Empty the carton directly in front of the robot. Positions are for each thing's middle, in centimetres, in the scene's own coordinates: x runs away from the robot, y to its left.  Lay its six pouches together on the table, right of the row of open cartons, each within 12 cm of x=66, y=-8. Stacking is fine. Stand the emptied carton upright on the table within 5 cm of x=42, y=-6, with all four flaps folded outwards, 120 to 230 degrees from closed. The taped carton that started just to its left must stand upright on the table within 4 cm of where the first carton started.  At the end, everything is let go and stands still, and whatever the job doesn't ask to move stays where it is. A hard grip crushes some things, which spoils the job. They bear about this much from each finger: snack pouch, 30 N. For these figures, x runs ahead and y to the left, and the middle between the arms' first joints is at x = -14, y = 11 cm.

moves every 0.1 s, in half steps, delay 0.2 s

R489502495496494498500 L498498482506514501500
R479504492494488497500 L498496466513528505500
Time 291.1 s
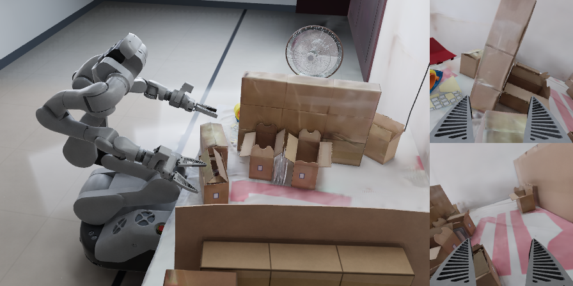C534 R486763575592538491478530407119e339715626 L506770703591538487500467406119e342716706

R475506493493486495500e464488442 L501492454513536505500e517514603
R475508493491486495500e458484428 L501488452513538505500e526514610
R473510493492484497500 L499492450515538504500
R473508495492484497500 L500490448515536504500
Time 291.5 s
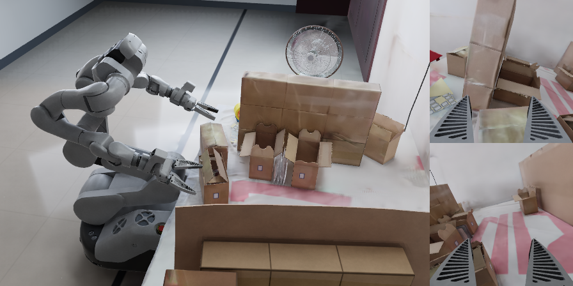C534 R482764572594535497487525404119e335713619 L505770696585544471481476405119e345719720

R473506493492486497500e479486452 L501490452515536504500
R473506491494486497500e479486450 L501488452514538502500
R473508495492484497500 L501490452514536502500e572526587
R473508493491484495500 L499490454515536504500e584522590
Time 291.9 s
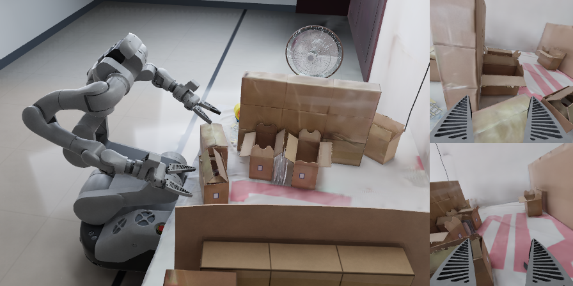C534 R477766570594533504496521402119e331712611 L503769688576550458461483410119e353723734

R475506491493486495500 L499492456515536504500
R475506489493486495500 L501494456515536504500
R477504490491486495500 L501494456517536504500
R479506490491486495500 L503492457519536504500e630488583
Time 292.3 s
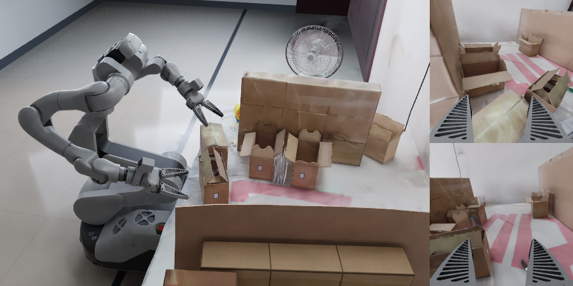C534 R471768569594531512508515401119e329712605 L502768679561557445439489421119e370728751

R479508490493486495500 L503490457519534504492e641474575
R479508490493486493500 L506494461523532504492
R479512490493484493500 L505494455523532504489
R479514490493484493500 L511488457522530502493e664422543
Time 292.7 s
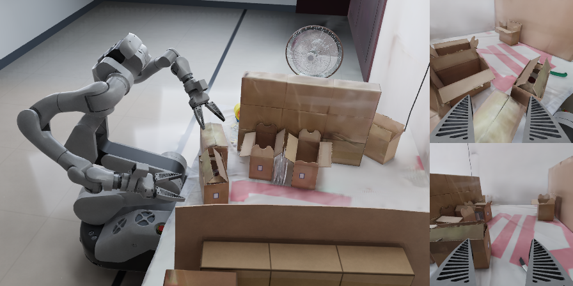C534 R466770567594529520518509402119e329714600 L500767669543566438422493438113e396726765

R481518492493486495500 L516488458525530503486
R483520492493486495500 L520488458526528503489
R483526494495484492500 L530480457528524499479e682340489
R485532496497484492500 L535476450530524497484e700370454
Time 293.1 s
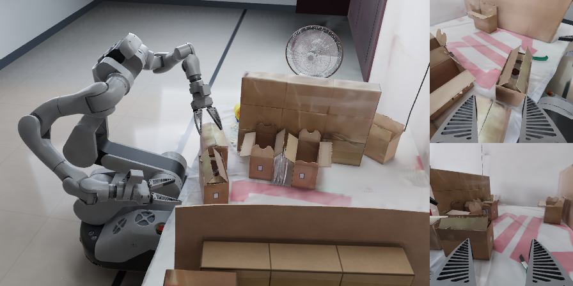C534 R460775565591527531531504405119e332720594 L495769656520578441409493460092e432712771

R492536497497488492500 L540472439534520498470e720374416
R496538500499490494500 L536472426540522500477e734358376
R500526502500492496500 L534472440538520498492e697360382
R502524502500494496500 L532476438544520497476e689342351
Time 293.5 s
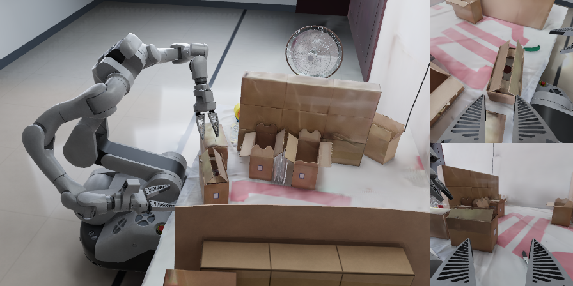C534 R457782564589524538539501408119e335726590 L495770648511584447406492468055e457698766

R499528506502492496500 L534478440546520495475e663334334
R498528504502494496500e515516470 L536476444542518494490e627340333
R504512500e503500472 L538472460527510489500e572374382
R502510498498496498500 L534466460515506488475e531412418
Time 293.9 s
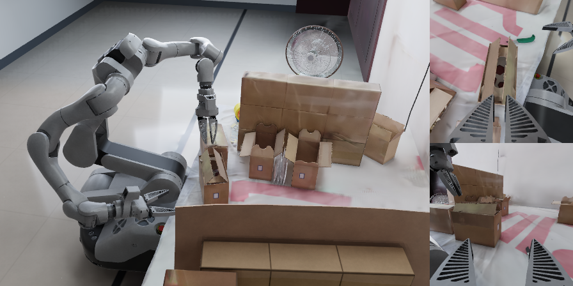C534 R457788565588522543543501410119e339732587 L493771639500593464403492477023e482683748

R498514500 L512484466510506499475
R500512502500496498500 L507490467508506501494
R500510504 L498500478508506501500e506452447
R502506502e502498478 L498498482508504501500e501446456
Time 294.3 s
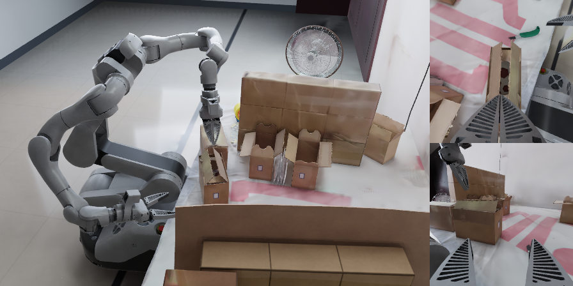C534 R456791565587521544545500411119e340732583 L498767632502597475402497481000e491666729

R502504502502498498500e499494474 L510488479
R498506498 L504492483504502500500
R498506500 L497498488e495464470
R500502502 L495500490504504502500e493456471
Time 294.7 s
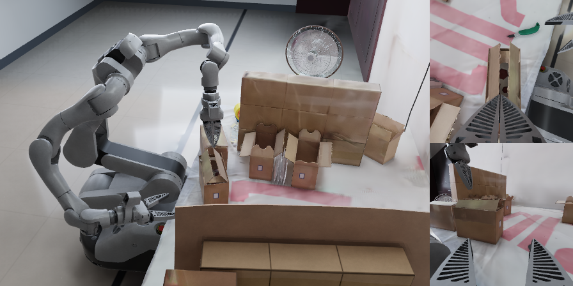C534 R456793565587520546547501412119e341733580 L498767629501598479401498483000e492659721

R500502502500498498500e502498482 L506492483
R500502502e502496478 L505494487502502500500
L503498494e494478483
Le493480491
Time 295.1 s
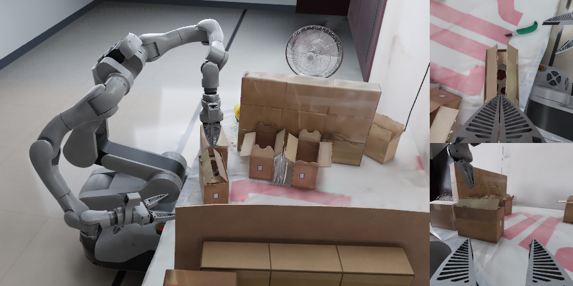C534 R456794566586520547547501412119e342733578 L498767627499598482401496485000e492654716

L506494495
hold
hold
hold
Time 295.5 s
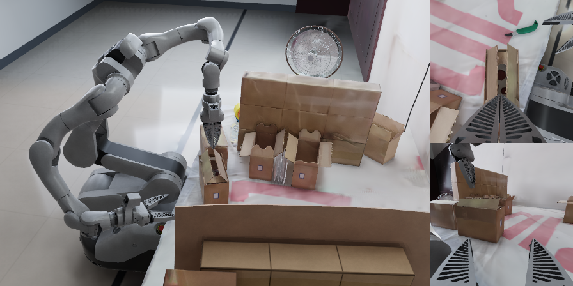C534 R456794565586520547548500412119e342733577 L498767627499598483401496485000e491652713

hold
L500520478502500500500
L501540456506498499500
L499540456e500490428
L496542464e498492442
L505544467502500500500
L502550480
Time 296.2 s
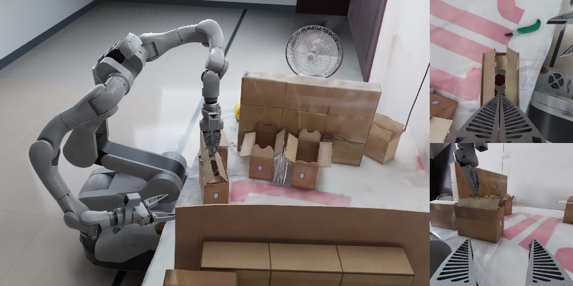C534 R456794565586520547547500412119e342732577 L498775619499599485401497484000e492653703

L497554490
L496530496500500502514e499502486
L496504498500500502513e491480489
L504484498500500498527
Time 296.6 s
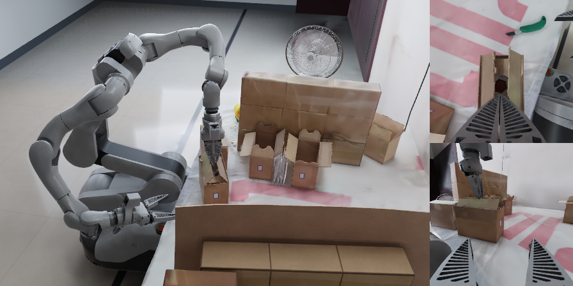C534 R456794565586520547547500412119e342732577 L498783617499599486401497484001e493655697

L500486500500500498519
L498492502500500500532
L498496502500500502524
L498504502500500502535e493486493
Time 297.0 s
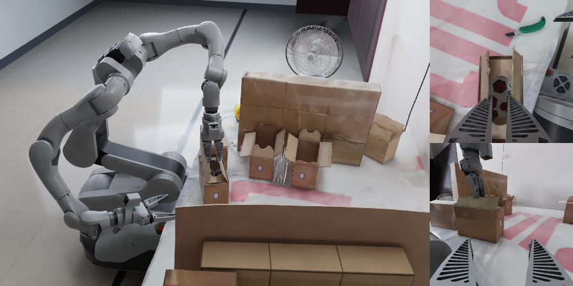C534 R456794565586520547547500412119e342732577 L499782616500599486401498485040e491652696

L502510504500498500525e493486491
L504512500500500498535
L498516500500500500525
L498520500500500500534
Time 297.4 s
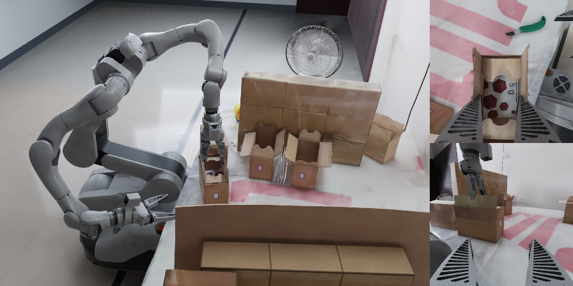C534 R456794565586520547547500412119e342732577 L498783616499599486401497484085e491651695

L498520502500500500524
L474518499502500500512
L451518495
L457534495
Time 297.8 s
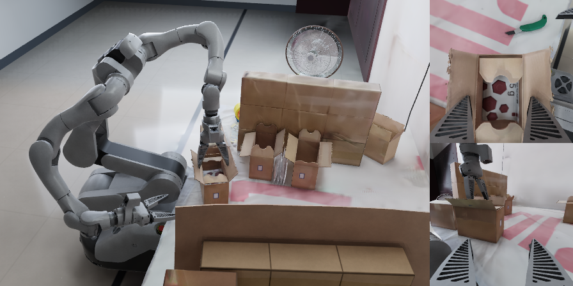C534 R456794565586520547547500412119e342732577 L498786616500599486401498484118e491652694

L478548498
L486556501
L490558501
L494506503502500502500
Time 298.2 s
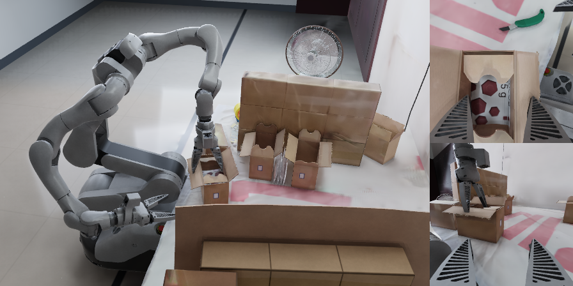C534 R456794565586520547547500412119e342732577 L491794615500599486401498484118e492655691

L500454502506500503500e492478497
L506428503508500501500e485458494
L507428507508500501500
L518450514506500499476
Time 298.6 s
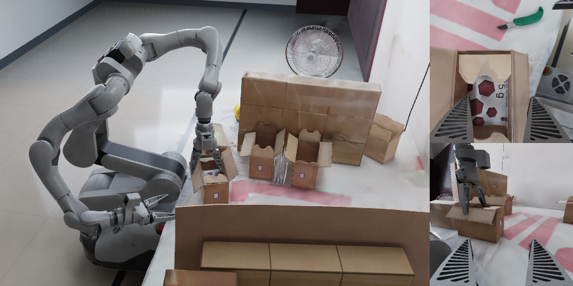C534 R456794565586520547547500412119e342732577 L490791615498599488401497485118e492656690

L522472522506500499476
L523492526506498501466
L527500523506498501477
L524524522504500500466e498498496
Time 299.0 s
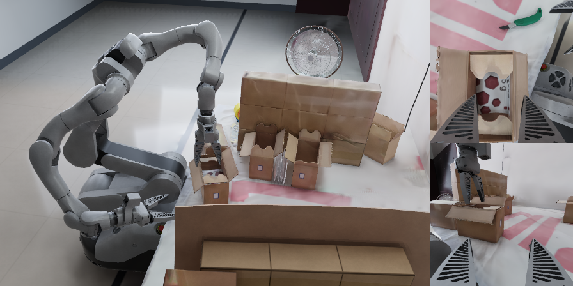C534 R456794565586520547547500412119e342732577 L494782618498600493401497484079e490650690

L518544520502500500477e504508498
L507554513500500500492
L497568512
L493572511
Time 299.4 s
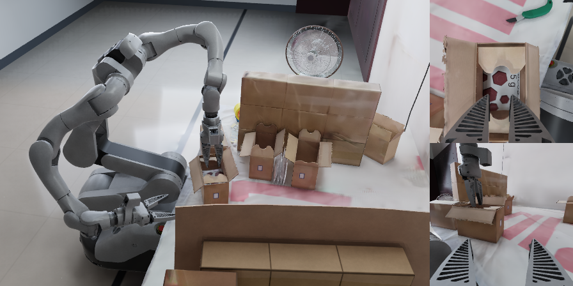C534 R456794565586520547547500412119e342732577 L498788622499600495401498484043e490651689

L492522521
L491474531
L496450537
L498448540
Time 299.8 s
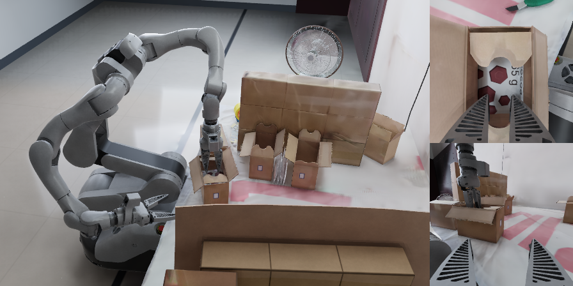C534 R456794565586520547547500412119e342732577 L497796625498600495401497485044e492656691

L499448544
L497450549
L499472532
L501490512
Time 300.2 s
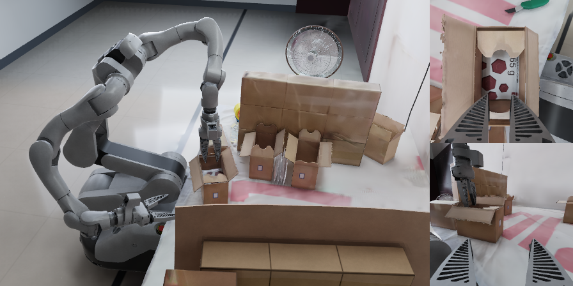C534 R456794565586520547547500412119e342732577 L495785633498600495401497484044e490649699

L498498504
L498498504
L498498504
L498498504
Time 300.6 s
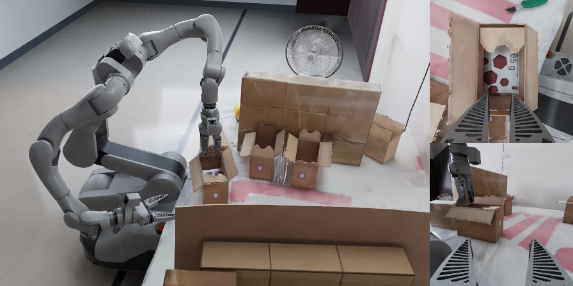C534 R456794565586520547547500412119e342732577 L496784634498600495401498484044e490647702

hold
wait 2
L495500527
L491500551
L497508565
